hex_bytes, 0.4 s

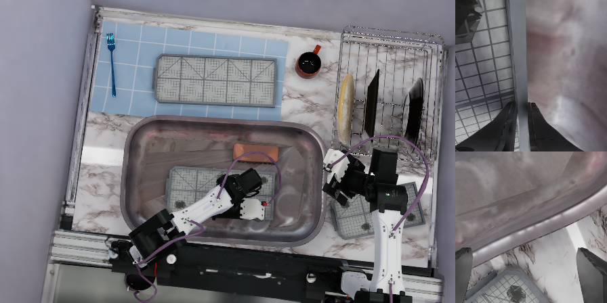R 282 1312 110, -62 72 31, 48 3 88, 69. L -34 1475 11, 2 95 -31, -6 -31 -95, 8. Camera 1505, 0 99 14, 100 0 0

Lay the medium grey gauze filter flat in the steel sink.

8008008008008008002EF7F88017E27F77FD7FCA69
